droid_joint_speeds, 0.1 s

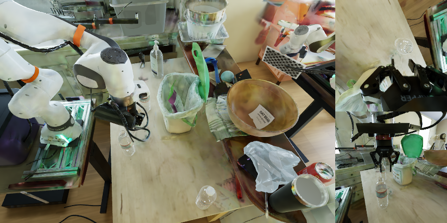R joints -20 -20 -1 -137 0 116 -88, 404 -161 225, -2 0 -100, -92 40 2, 46. Camera 528 -599 880, 4 60 -80, 100 -7 0

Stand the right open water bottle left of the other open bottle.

[-0.03, -0.05, -0.03, -0.07, -0.06, 0.00, -0.07, 0.48]
